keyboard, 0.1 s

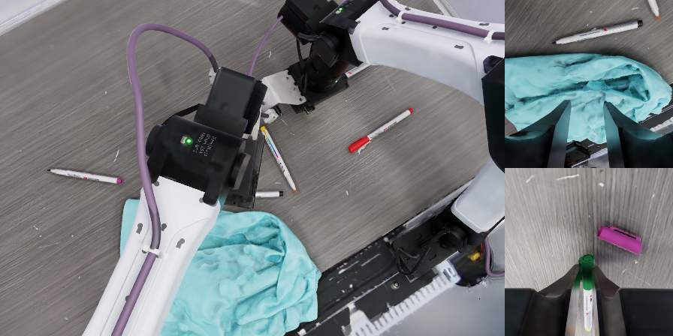R 116 734 284, -19 98 -8, -52 -3 85, 13. L -35 619 87, 8 98 16, 98 -5 -18, 34. Camera 759, 0 98 19, 100 0 0

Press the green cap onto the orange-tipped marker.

R> x13 L> d1 f1 w1 q4
